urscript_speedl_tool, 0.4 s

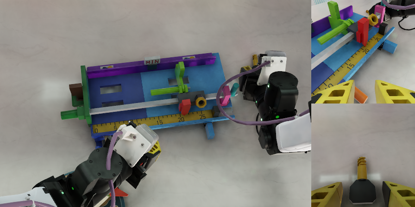R 289 841 468, 2 44 90, 100 -1 -2, 43. L 17 766 254, 63 40 67, 73 0 -68, 22. Camera 859, 4 91 41, 100 -4 0

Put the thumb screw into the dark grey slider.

speedl(in_tool([-0.011, 0.000, 0.011, 0.00, 0.00, 0.00]), a=5) # right
rq_move(136) # right
speedl(in_tool([0.000, 0.000, 0.000, 0.00, 0.00, 0.00]), a=5) # left
rq_move(196) # left
